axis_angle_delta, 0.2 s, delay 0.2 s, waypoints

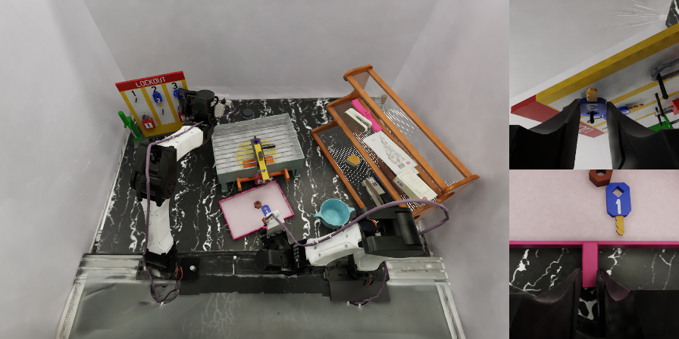R 110 -26 24, 79 34 -50, 39 -92 0, 17. L 571 285 228, 87 44 -20, -35 28 -90, 27. Camera -192 2 962, 51 2 -86, 1 -100 -2

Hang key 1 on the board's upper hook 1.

right position: 0.0 0.0 0.0; rotation: 0.85 -0.47 -0.22 0.3; gripper: 4.4
left position: -0.1 0.1 0.1; rotation: -0.26 -0.89 -0.38 0.2; gripper: 4.8
